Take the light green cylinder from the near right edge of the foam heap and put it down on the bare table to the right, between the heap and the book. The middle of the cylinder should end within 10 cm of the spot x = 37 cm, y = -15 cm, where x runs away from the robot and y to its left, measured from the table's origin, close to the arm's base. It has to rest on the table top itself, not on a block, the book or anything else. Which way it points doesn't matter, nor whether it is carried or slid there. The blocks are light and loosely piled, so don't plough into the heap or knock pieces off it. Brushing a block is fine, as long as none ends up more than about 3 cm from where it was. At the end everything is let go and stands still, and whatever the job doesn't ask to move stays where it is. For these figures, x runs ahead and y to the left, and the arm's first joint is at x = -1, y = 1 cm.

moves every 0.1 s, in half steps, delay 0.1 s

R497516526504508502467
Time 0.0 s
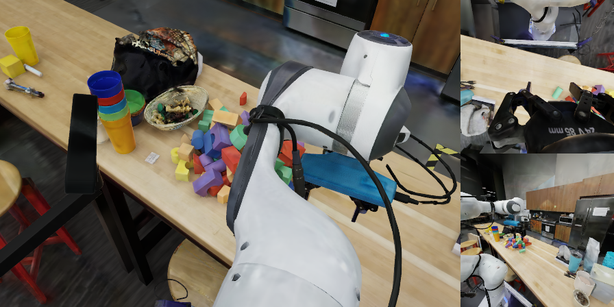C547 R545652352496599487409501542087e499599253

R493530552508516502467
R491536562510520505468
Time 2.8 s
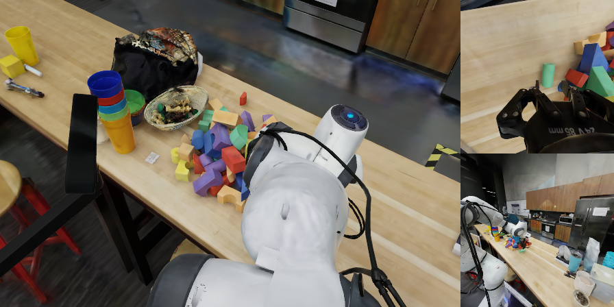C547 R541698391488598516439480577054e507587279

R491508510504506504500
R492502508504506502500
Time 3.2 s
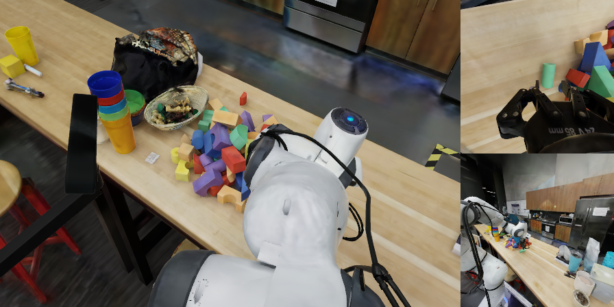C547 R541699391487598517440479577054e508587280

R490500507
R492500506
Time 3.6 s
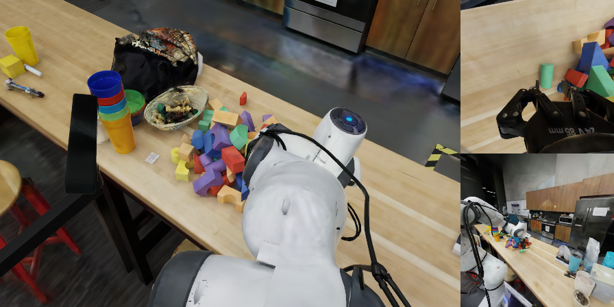C547 R540699392487598517441478578054e508587280

hold
hold
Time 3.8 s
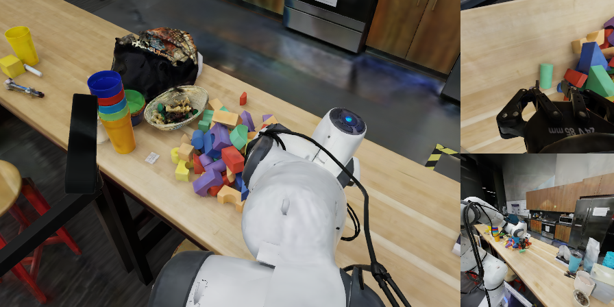C547 R540699392487598518442478578054e508587280

hold
R498522504
R496542508500498500500
R493558510
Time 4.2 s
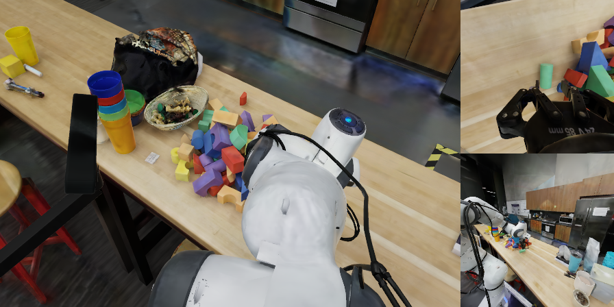C547 R539700392487597518442478578054e508587280

R493562510
R495554510
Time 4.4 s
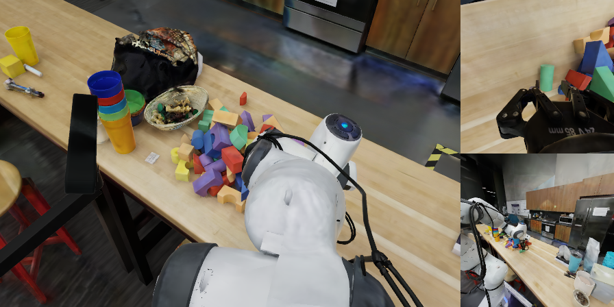C547 R539704393487597518442478579054e509587283

R497544510
R498530508
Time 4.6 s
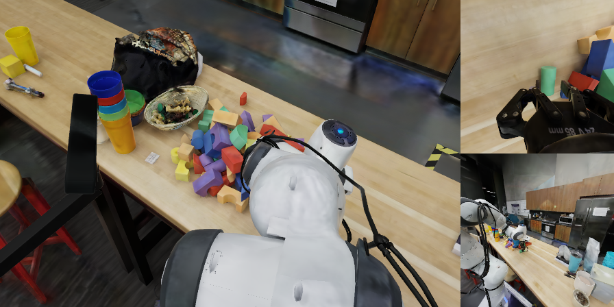C547 R538708393487598518443478579054e511586286

R498524506502494500500
R498518504502494500500
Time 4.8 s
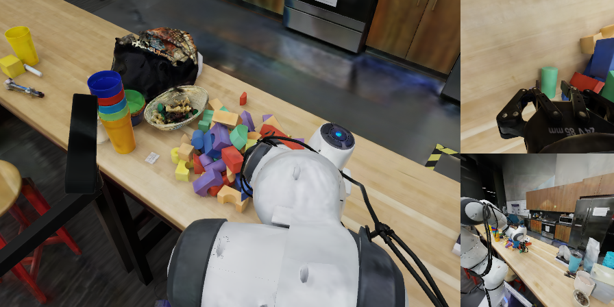C547 R538711394487598517443478579054e512586289

R498518504502494500500
R498518502502494500500
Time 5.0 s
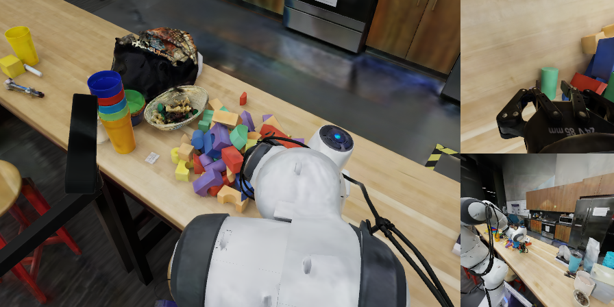C547 R538712394487598518443478579054e512585290

R498520504500494500500
R500514502500494500500
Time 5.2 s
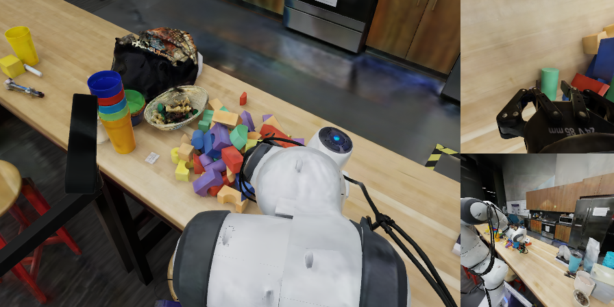C547 R538714395487598518443478579054e513585291

R500508502500494500500
R502504502
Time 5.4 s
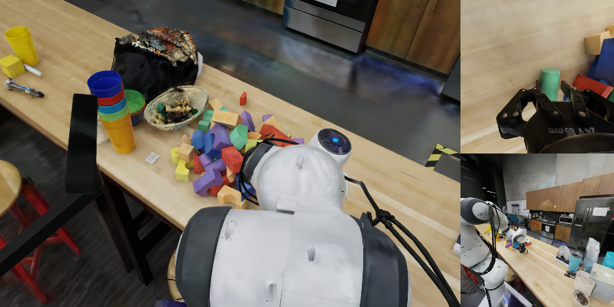C547 R538715395487598517443478579054e513585292

R502500502502494500500
R500498502502494500500
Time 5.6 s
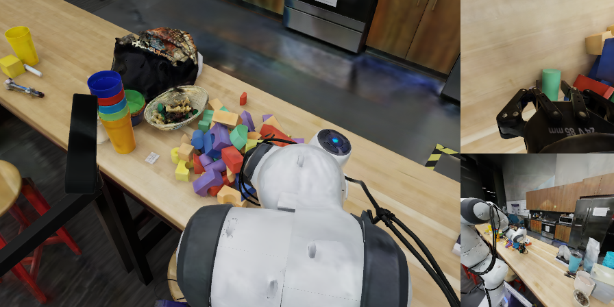C547 R538715395487598517443478579054e513585293

hold
R502498502500498500460
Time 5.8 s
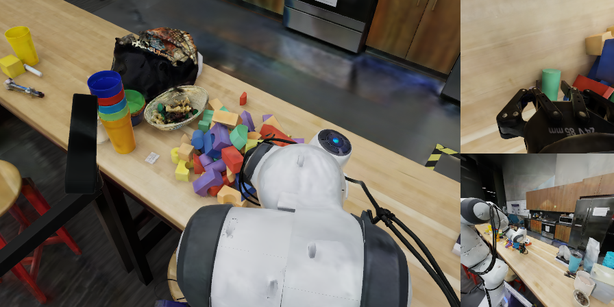C547 R537715395487598518442478578054e513585293

R502498502500498500460
R502498502500500500460
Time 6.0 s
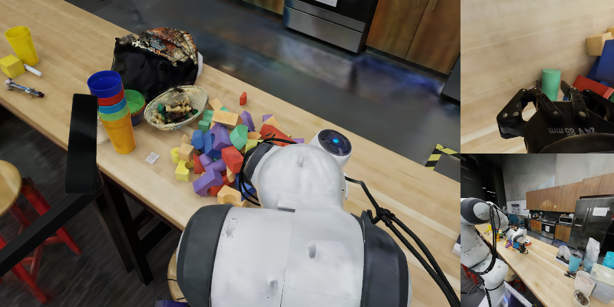C547 R537715395487598518441478578045e513585293

R502496502500500500463
R502496502500500500464
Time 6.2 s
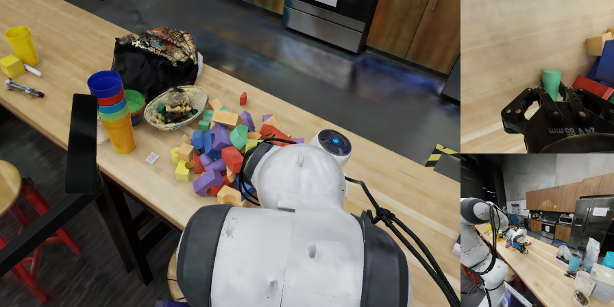C547 R537715395487598518441478577036e513585293

R502496502500500500464
R517472491
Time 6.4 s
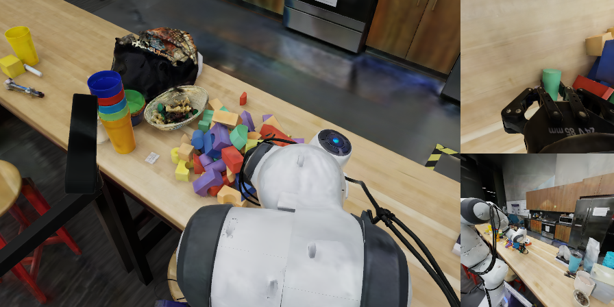C547 R537715395487597518441478577035e513585293

R533450480
R554440465
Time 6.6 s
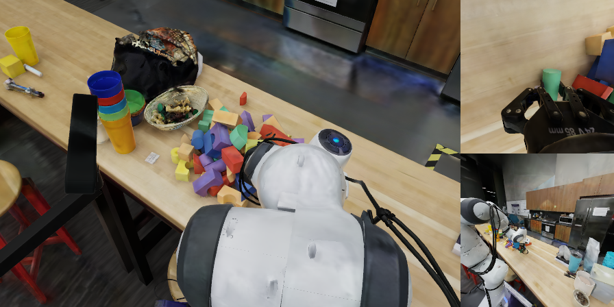C547 R538714395486597518441477577035e513585292

R573436450
R584438438
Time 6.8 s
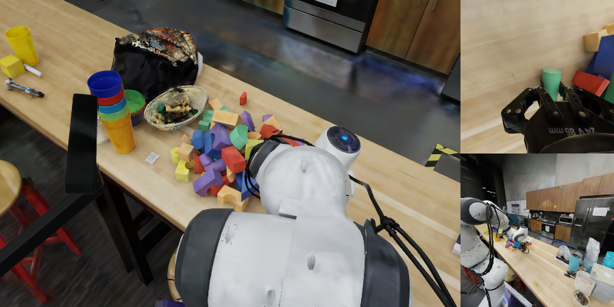C547 R541711394485597519442476578035e513585290

R563454447
R563466447
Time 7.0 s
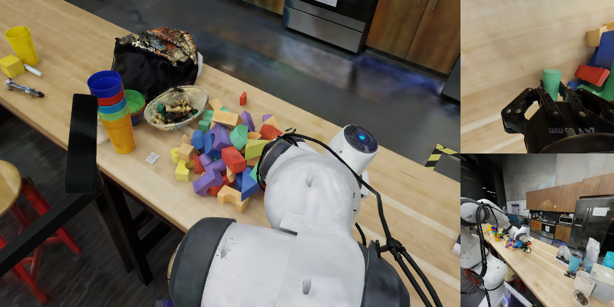C547 R547707391485597520442475578035e512586286

R567474446496498496490
R582478438494498496490
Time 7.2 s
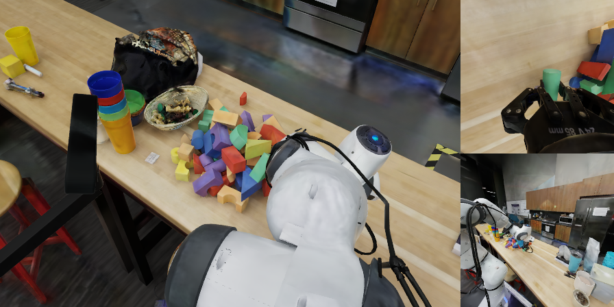C547 R551705389485597520442475577035e511586284

R567482446494498496490
R571484446494498496490
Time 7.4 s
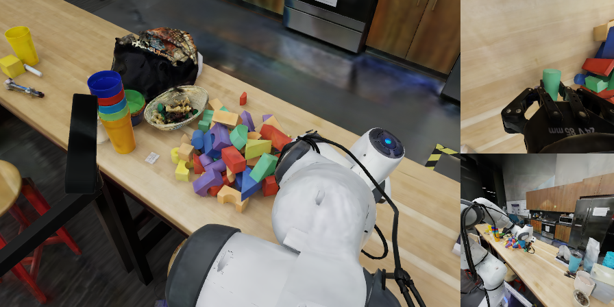C547 R557704386485597520442475577035e511586283

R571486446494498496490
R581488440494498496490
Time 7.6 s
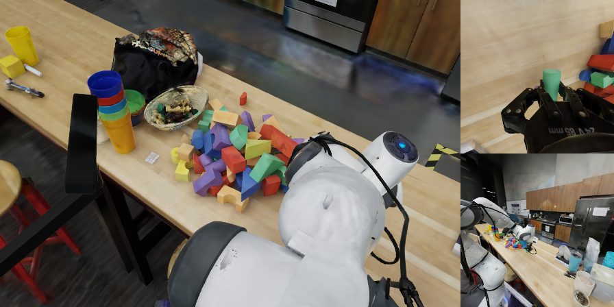C547 R561703383485597520442475577035e511586283

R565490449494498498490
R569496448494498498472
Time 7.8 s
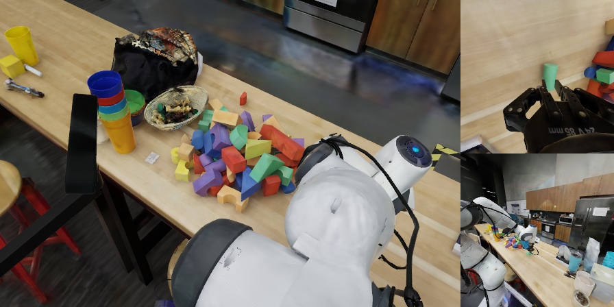C547 R567703380486597521442475577022e511586282

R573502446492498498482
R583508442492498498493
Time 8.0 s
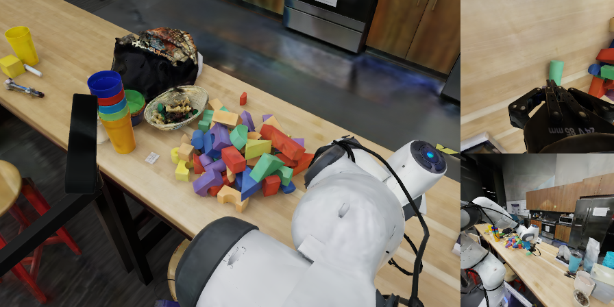C547 R571702378486597521442474577003e512586282

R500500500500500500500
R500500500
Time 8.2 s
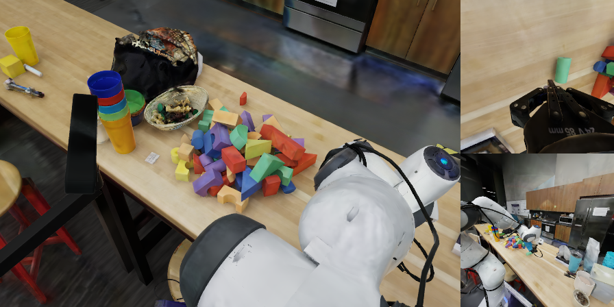C547 R576702375486597522442474577000e512586282

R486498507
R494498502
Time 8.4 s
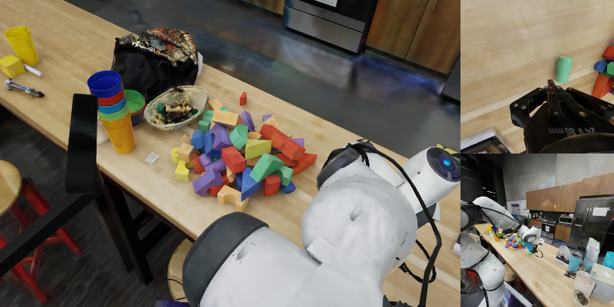C547 R576703375486596522441474577000e513586282

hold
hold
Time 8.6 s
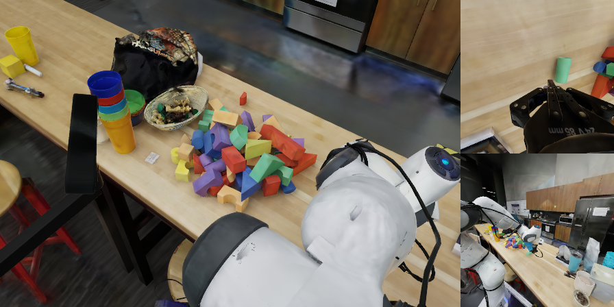C547 R575703375486597522441474576000e513586282

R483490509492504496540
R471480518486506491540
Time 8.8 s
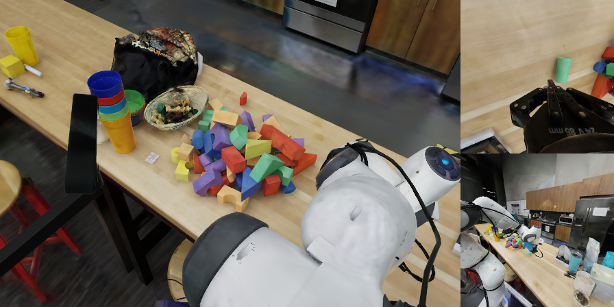C547 R575703375486597522441474577000e513586282

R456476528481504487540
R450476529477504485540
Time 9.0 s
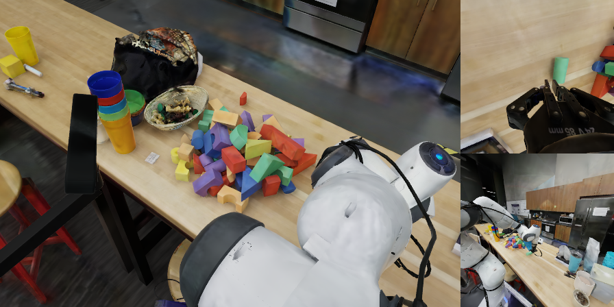C547 R573702378487597520442476578021e512586283

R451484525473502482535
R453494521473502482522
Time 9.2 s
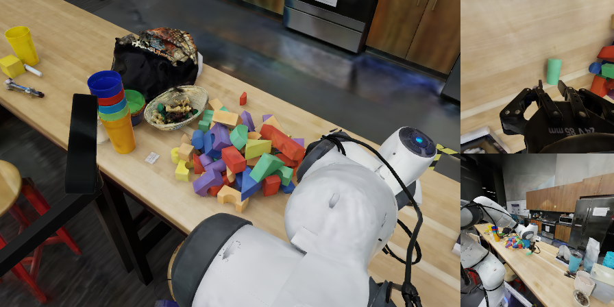C547 R569701381490598516442482579048e511586284

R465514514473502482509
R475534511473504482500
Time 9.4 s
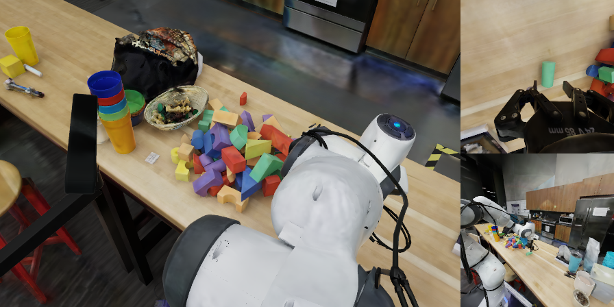C547 R564700384494599511442488581063e509586285

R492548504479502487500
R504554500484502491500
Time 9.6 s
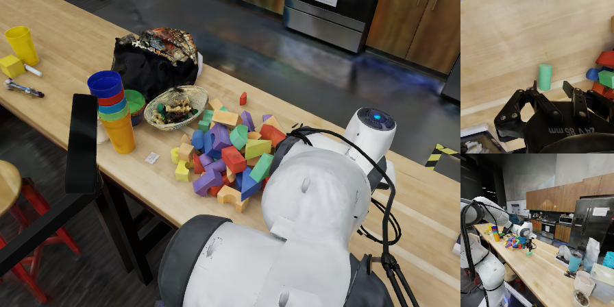C547 R561702384498600506442494581063e509586287

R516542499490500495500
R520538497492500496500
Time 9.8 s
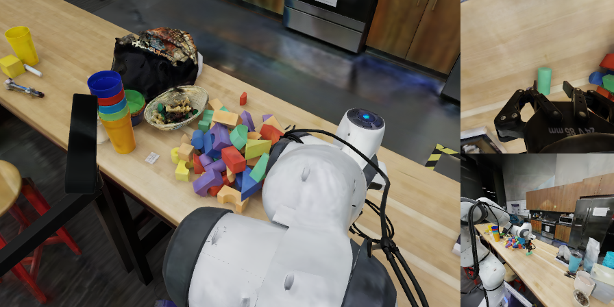C547 R560705385498600503443497582063e510586289

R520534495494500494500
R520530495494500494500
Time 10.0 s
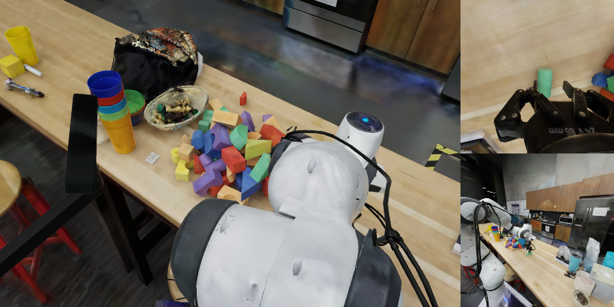C547 R560708385498600502443497582063e512585292

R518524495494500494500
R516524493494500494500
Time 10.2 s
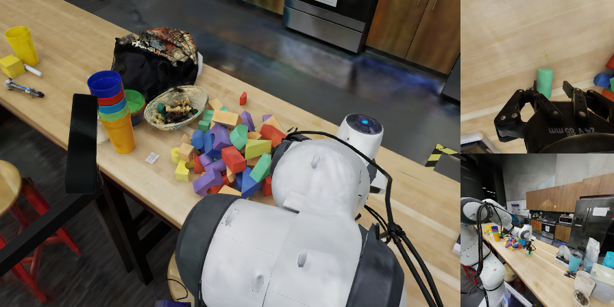C547 R560710385498600502443497582063e512585293

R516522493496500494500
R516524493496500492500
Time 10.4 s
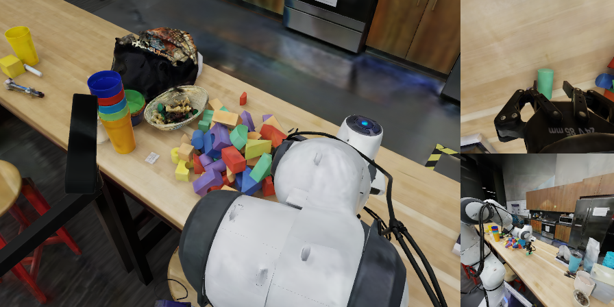C547 R560711386497600502443497582063e513585294

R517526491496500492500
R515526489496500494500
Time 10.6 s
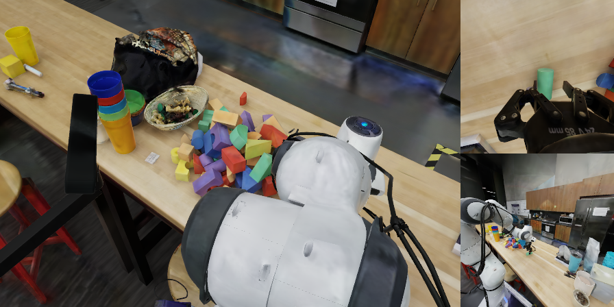C547 R561712386498600502443497582063e514585295

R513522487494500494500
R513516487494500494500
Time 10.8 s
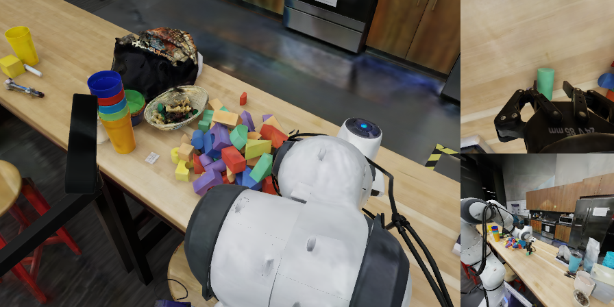C547 R561713386498600502443497582063e514585296

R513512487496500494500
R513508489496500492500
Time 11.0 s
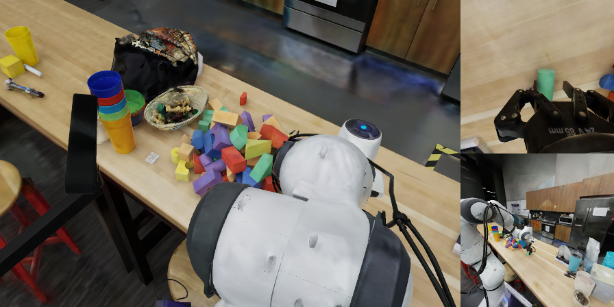C547 R561714386497600501443497582063e515585296

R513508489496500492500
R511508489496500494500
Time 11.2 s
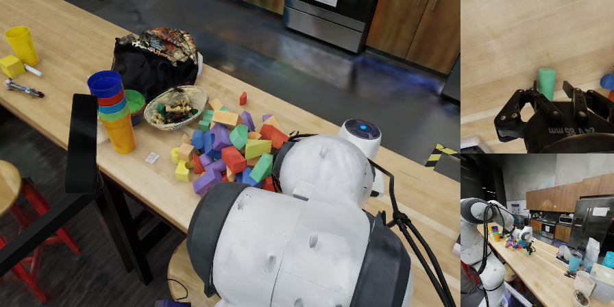C547 R561714386498600501443498582063e515585296

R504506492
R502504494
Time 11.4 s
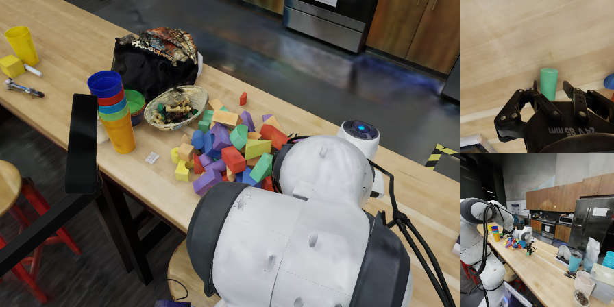C547 R562714385500600500443500582063e515585297

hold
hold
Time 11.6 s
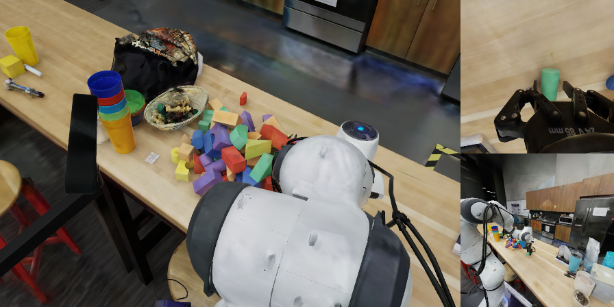C547 R562715384501600500443501582063e515585297

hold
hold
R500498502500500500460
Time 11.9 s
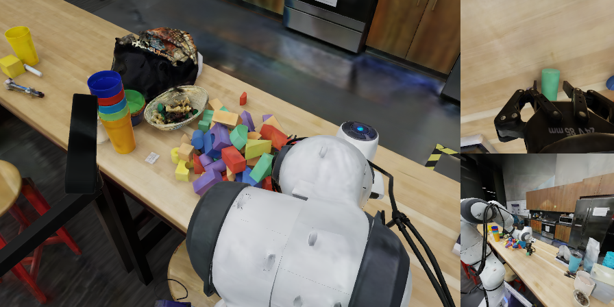C547 R562715384501600500443501582063e515585297

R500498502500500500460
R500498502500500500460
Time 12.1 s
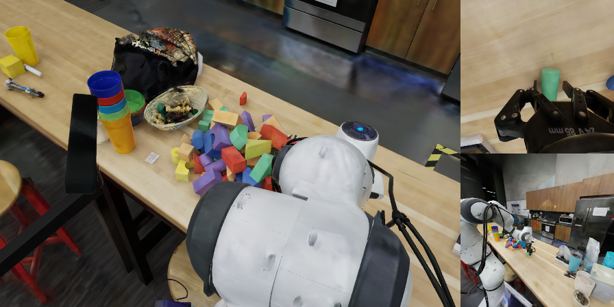C547 R562715384501600500443501582053e515585297

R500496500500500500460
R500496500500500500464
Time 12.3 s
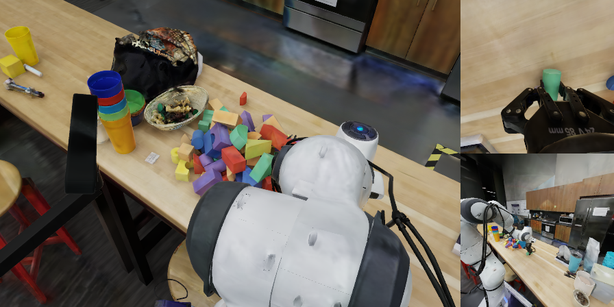C547 R562715384501600500443501582035e515585297

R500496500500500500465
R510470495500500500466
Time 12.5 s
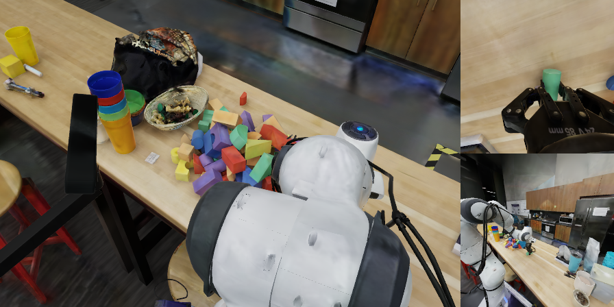C547 R562715384501600500443501582034e515585297

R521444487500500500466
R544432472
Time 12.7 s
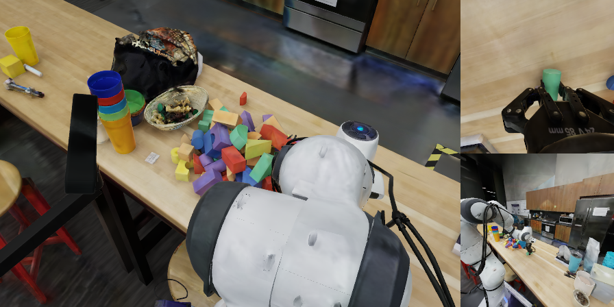C547 R563714384501600500443501582033e514585296

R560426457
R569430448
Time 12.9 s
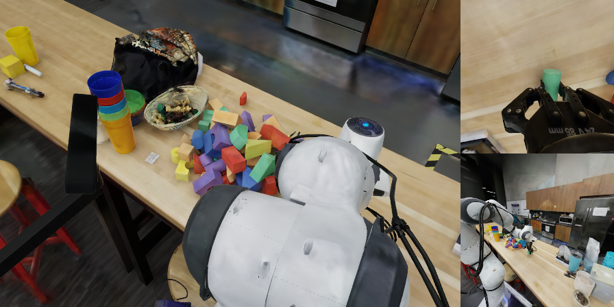C547 R566710383501600499444501583033e513585294

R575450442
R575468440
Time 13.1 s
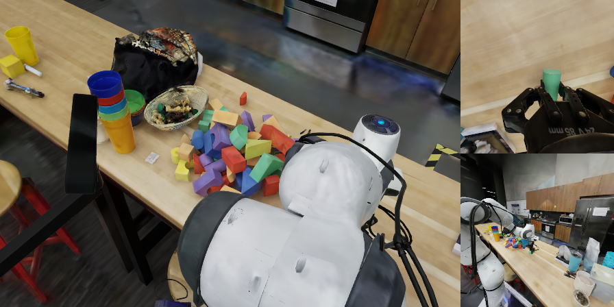C547 R572706380502600500444501583033e512585292

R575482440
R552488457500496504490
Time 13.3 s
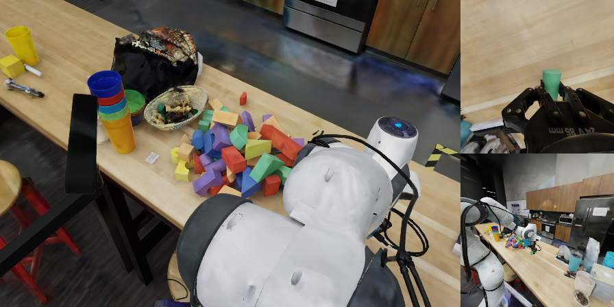C547 R578704375502600500445501583033e512586290

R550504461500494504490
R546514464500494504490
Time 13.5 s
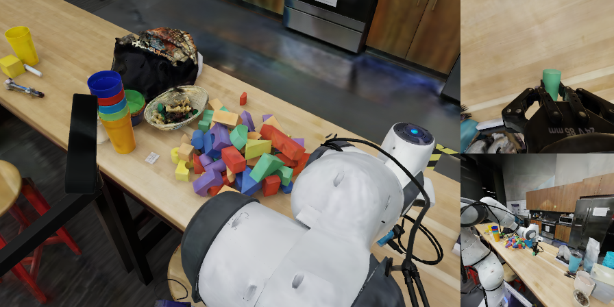C547 R583704372502600500445501583033e512586290

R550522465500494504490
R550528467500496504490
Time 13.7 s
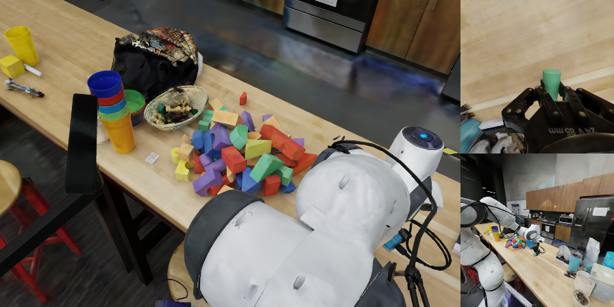C547 R586704369502600500444501583033e513585290

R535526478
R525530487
